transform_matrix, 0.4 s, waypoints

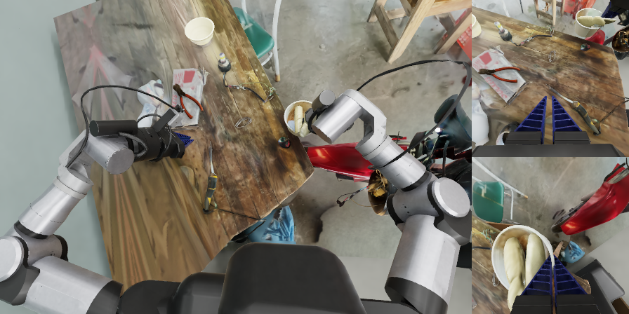R 534 -179 68, 39 -5 -92, -63 -74 -23, 5. L 457 239 162, 45 -46 -77, -71 -70 0, 13. Camera 150 1 862, 33 12 -94, 4 -99 -11
right matrix: 0.667 -0.632 0.395 0.534 -0.673 -0.738 -0.046 -0.179 0.320 -0.235 -0.918 0.068; gripper: 0.005
left matrix: 0.540 -0.711 0.451 0.457 -0.544 -0.704 -0.457 0.239 0.642 0.001 -0.766 0.162; gripper: 0.013

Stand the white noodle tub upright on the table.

right matrix: 0.672 -0.626 0.396 0.504 -0.666 -0.744 -0.046 -0.124 0.324 -0.233 -0.917 0.067; gripper: 0.001
left matrix: 0.540 -0.709 0.453 0.457 -0.543 -0.705 -0.456 0.239 0.643 0.000 -0.766 0.162; gripper: 0.012
